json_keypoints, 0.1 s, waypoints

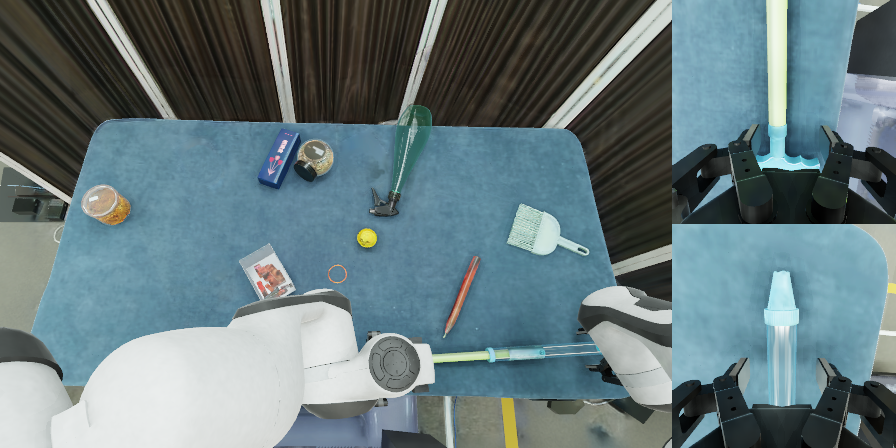R 319 -570 41, 0 0 -100, -99 -15 0, 60. L 236 -104 36, -3 -3 -100, -99 -15 4, 54. Camera 243 -11 870, 35 2 -94, 10 -100 1
{"right": {"points": [319.0, -569.5, 160.7, 358.8, -563.6, 40.8, 279.7, -575.5, 40.7]}, "left": {"points": [240.0, -100.8, 156.0, 199.3, -110.0, 37.6, 272.4, -98.8, 34.7]}}

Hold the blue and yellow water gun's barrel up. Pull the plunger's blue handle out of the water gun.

{"right": {"points": [317.3, -568.1, 215.2, 357.4, -561.7, 95.0, 275.9, -573.9, 95.4]}, "left": {"points": [239.5, -94.8, 212.6, 201.5, -100.1, 92.5, 277.7, -88.6, 92.6]}}
